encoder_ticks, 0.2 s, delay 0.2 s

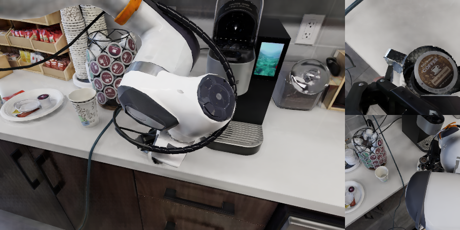R joints -35 37 -21 -102 60 113 45, 482 -408 71, 45 46 -77, 70 -71 -1, 88. Camera 68 -577 490, 77 23 -60, 30 -96 0
1653,2474,1805,892,2730,3331,2563,88

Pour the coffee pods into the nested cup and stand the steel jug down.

1650,2496,1813,907,2736,3337,2541,88
